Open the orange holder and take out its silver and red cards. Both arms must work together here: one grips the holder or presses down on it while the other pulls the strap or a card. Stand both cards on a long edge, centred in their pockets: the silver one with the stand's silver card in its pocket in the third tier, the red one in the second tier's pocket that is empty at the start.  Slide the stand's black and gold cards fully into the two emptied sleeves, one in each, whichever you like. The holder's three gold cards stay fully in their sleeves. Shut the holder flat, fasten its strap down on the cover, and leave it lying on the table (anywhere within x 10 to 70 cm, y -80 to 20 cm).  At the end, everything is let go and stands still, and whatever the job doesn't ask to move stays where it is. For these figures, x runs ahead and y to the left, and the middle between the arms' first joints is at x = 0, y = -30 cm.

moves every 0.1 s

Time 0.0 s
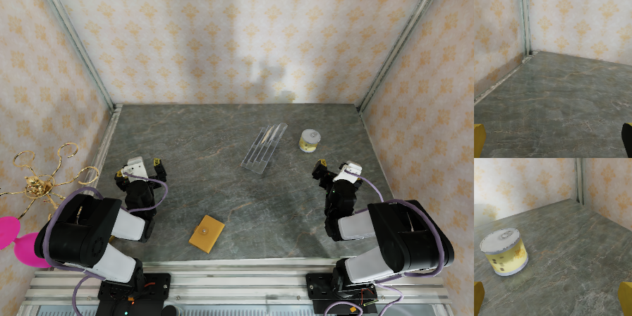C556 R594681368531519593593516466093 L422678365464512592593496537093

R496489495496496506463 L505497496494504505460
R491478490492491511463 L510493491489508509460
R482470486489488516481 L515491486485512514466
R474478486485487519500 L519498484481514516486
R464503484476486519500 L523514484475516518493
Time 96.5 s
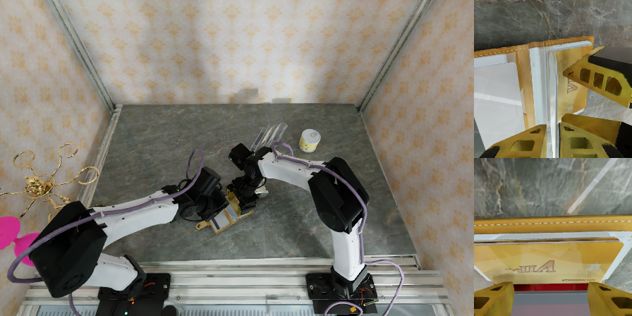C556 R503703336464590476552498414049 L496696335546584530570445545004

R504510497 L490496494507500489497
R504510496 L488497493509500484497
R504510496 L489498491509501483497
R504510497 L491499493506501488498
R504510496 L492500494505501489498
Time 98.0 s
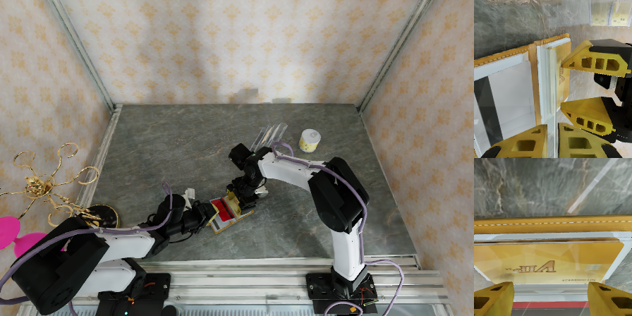C556 R503703336464590476552498414049 L490697331572550548542414527003

R505510497 L498501497
R505510496 L499502497
R505510496 L499501497
R505510496 L500501497
R505510496 L500501497
R505510496 L500501497
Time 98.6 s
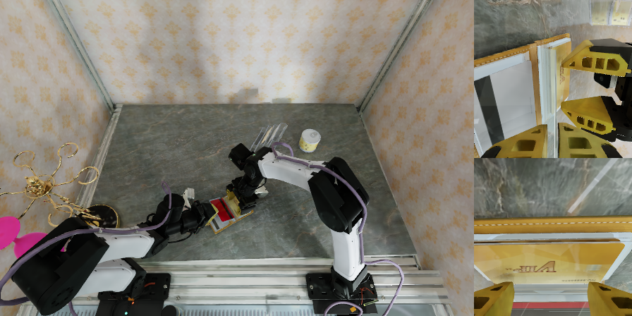C556 R503703336464590476552498415049 L490697331573550547543414527003

R505510496 L500501497
R505510496 L500501498
R505510496 L501501498
R505510496 L501501498
R505510496 L501501498
R505510496 L501501498
R505510496
R505510496
R505510496 L500501499499500500515
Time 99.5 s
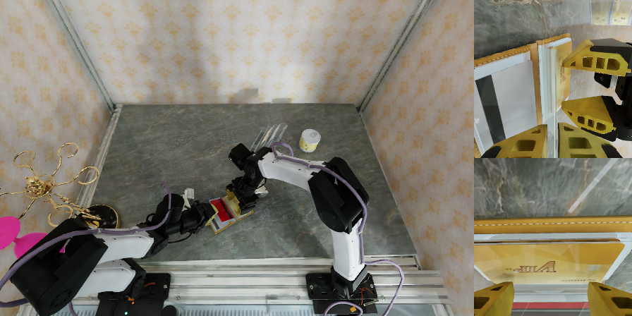C556 R503703336464590476552498415049 L490697331573550547543414527004

R505510496 L500501499499500500515
R505510496 L499501500500499500511
R505510496 L497503503501498502500
R505510496 L496504504501497503500
R505510496 L496503504501497503500
R505510496 L492501501500497504500
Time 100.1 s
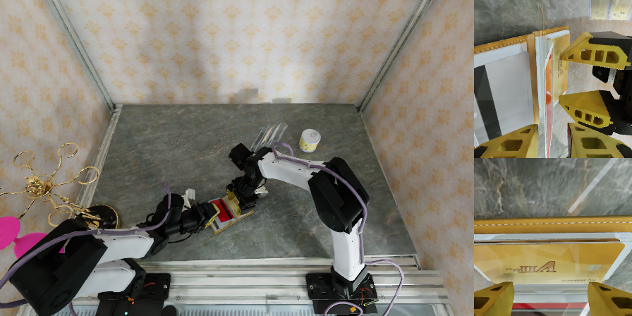C556 R503703336464590476552498415049 L491697330574550544541413528016

R505510496 L489497498499498506500
R505510496 L486494496498498507500
R505510496 L485496495497499508500
R505510496 L488501499514510518483
R505510496 L492503502531522527483
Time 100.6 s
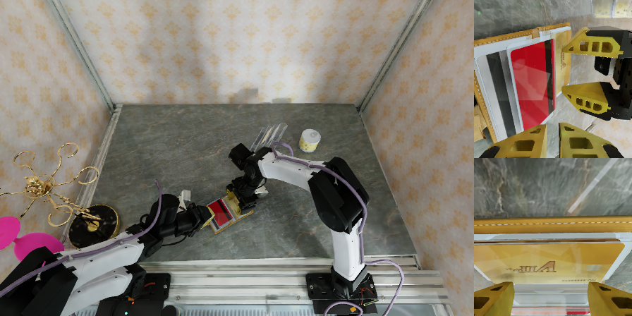C556 R503703336464590476552498415049 L487695327572554544549416523002

R505503497 L496502504540528529500
R504497498 L498497507541528527500
R504493499 L500494509537524522500
R503489500 L500492509533520519500
R503489500 L501491510524514513500
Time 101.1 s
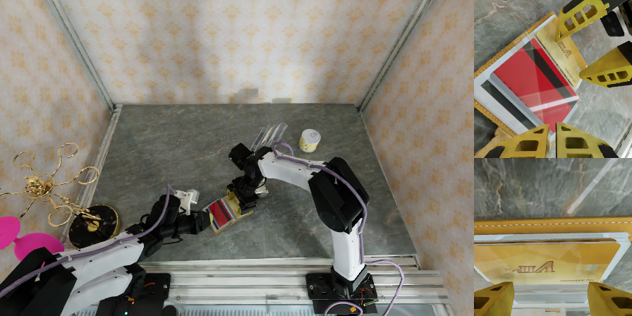C556 R504703336465591476552497414049 L486696326570557543570433474000

R502488500499499500539 L501491510533520518500
R502488501498499503539 L501491510543528524500
R501487502498499506519 L502491510553536530500
R501486502497498508500 L502491509559540533500
R500485501496498509500 L501492508543530528500
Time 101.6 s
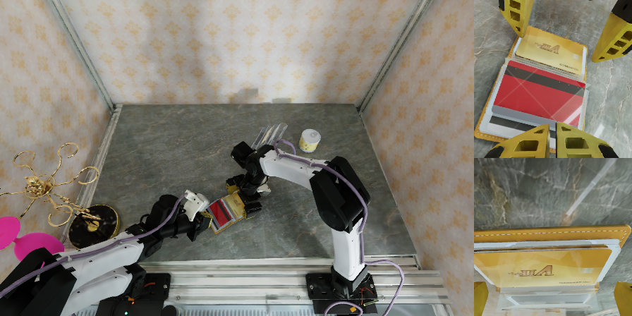C556 R506702338465590475551497414088 L486696326570557544564478426000

R499484499495498510500 L500494507525519522500
R497485496496498508500 L500495506511510517500
R497486494497498507500 L500496504503506515500
R496487494497498506500 L499499502501503511500
R497487494497498505500 L498500501500502508500
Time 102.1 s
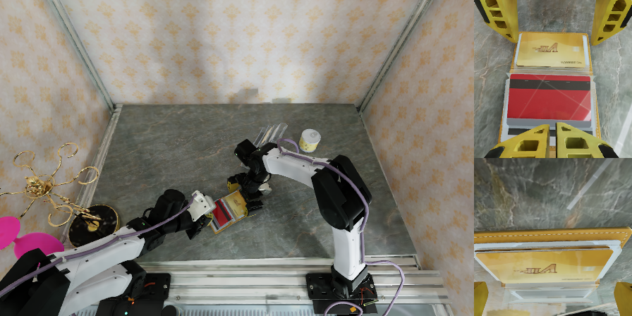C556 R506702338462589474552497414088 L486695327565563542556498417000

R497488494498498505500 L498501501500501506500
R497488495498498505500 L500498503501501504500
R498488496498499504500 L502494505503501502500
R499490497499499503500 L503493506503501501500
R499491499 L503494505
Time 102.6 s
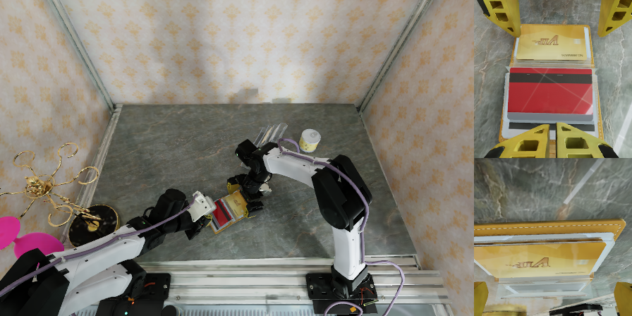C556 R506701337460587470553495415088 L485696327563565542556500417000

R498492501 L502497503
R498493502
R499495502
R499497502
R499498502
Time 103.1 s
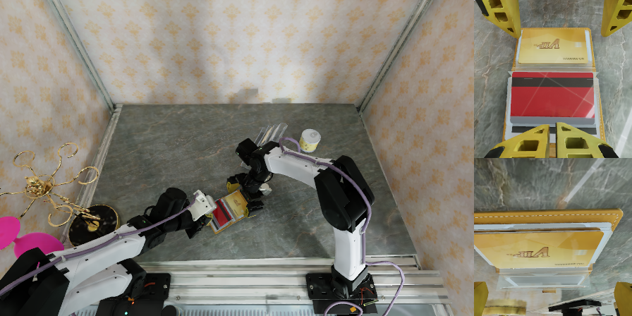C556 R506699336459586470553496415088 L486695327563566542555501417000

R499499502
R499500502
R499500502
R499500502
R499500502
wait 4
R497502499 L500507500
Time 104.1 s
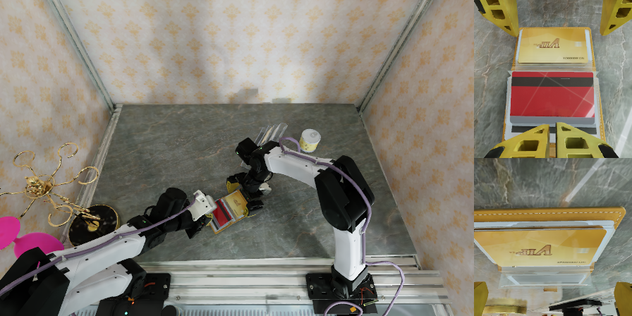C556 R505698337458586471553497415088 L486696327562566542555501417000

R493504498499501501500 L499514501
R490505497 L499519501
R489506498 L498519501
R488507498499501502500 L497517500
R485508497499501503500 L498513501503501498500
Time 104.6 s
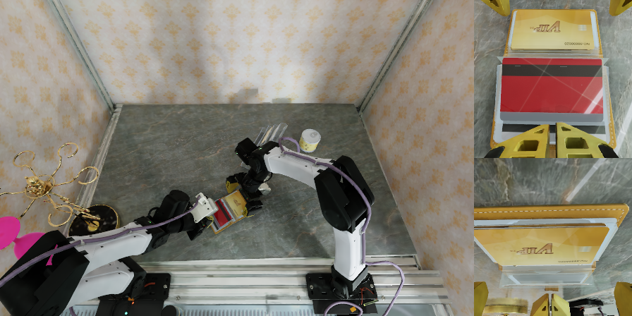C556 R504698337458586471553497415088 L486702328561568541555500417000

R484509496498501503500 L499510500503501498500
R485510496498502503500 L498508499503501498500
R485511495497502502500 L497509498
R485513495497502502500 L497511497
R486514494496501502500 L496512496
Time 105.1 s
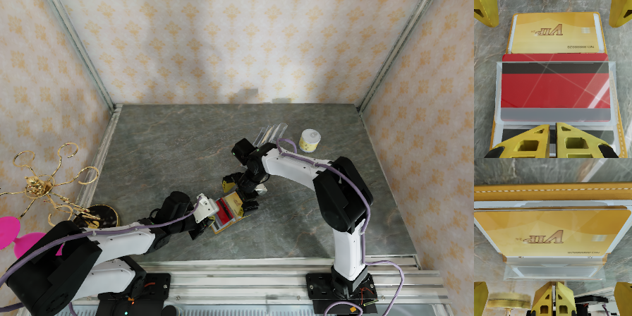C556 R501698337455585472552500415088 L487703329563565543555502416000

R489514494496501501500 L494512494
R492515495496501500500 L493513492
R494515495497501500500 L492513491497500502500
R494516495497500500500 L492513491497500502500
R494516495497500500500 L491513491496500502500
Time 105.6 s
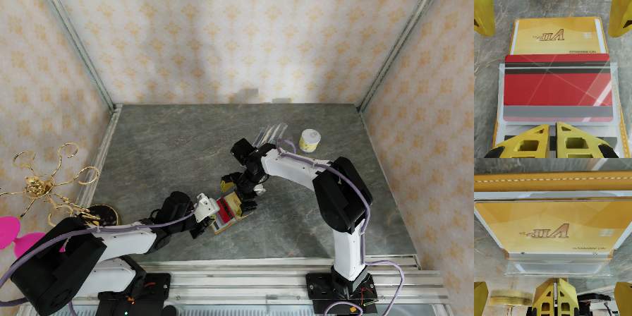C556 R500698337454584473552501414088 L487703330564563544555503416000

R495516494496500499500 L491513491496500502500
R497514494496500499500 L492513490496500502500
R499510496 L492513491496500502500
R500505498 L493512491495500503500
R500503498 L493512492495500503500
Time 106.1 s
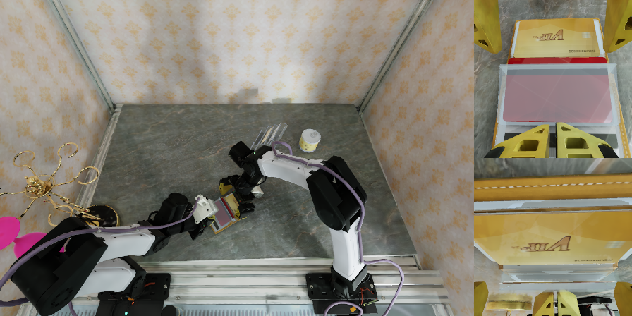C556 R498701336454584470551498414088 L487703330565561545555503416000

R501502498 L494512492495500504500
R501502498 L494511492495500504500
R501502498 L495511493496500504500
R501501498 L495511493496500504500
R501501498 L495511493496500503500
L495510493496500503500
L495510493496500503500
L495511493495499504500
L495510493496499503500
R501501498 L495510493495500503500
R501502496 L494510494495499503500
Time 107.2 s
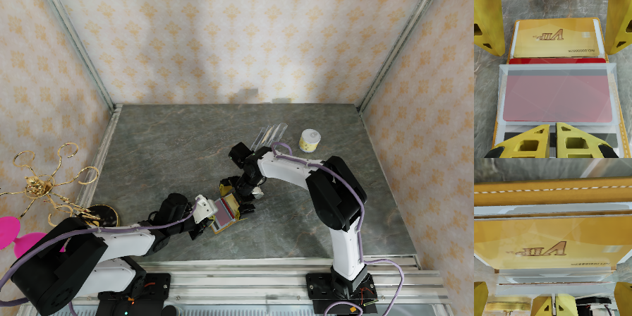C556 R499702335454584469552497414088 L487703329565561545554503416000

R500504497 L495511493495500503500
R499503500 L495510493496500504500
R498504501 L495510493496499504500
R497505501 L495511493496499504500
R497504501 L494511494496499504500
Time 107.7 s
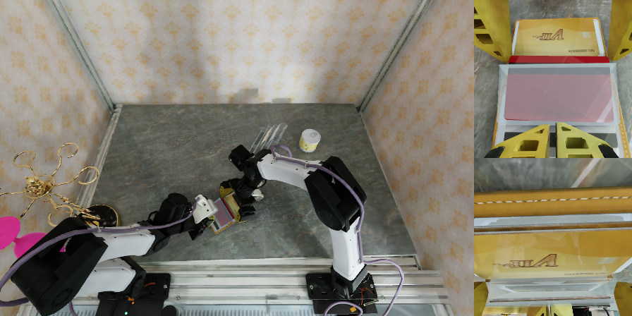C556 R499703334454584469552497414088 L487703329565561544554503416000

R498503501 L494510494496499504500
R498503501 L494510494496499504500
R498503501 L494510494496499504500
R498502501 L494510494496499504500
R498502501 L494510494496499504500
R499502501 L495511493496499504500
